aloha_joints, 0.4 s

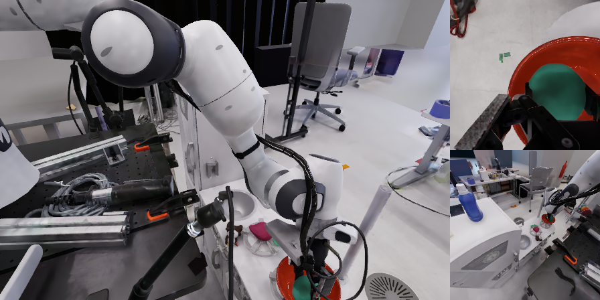R joints -9 90 -14 -60 -11 144 1, 595 -268 76, -17 -33 -93, 0 94 -34, 56. Camera 301 -487 701, 29 78 -55, 94 -34 0
[-0.154, 1.580, -0.252, -1.050, -0.190, 2.506, 0.020, 0.64]

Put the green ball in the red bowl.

[-0.166, 1.607, -0.248, -0.999, -0.196, 2.485, 0.030, 0.18]
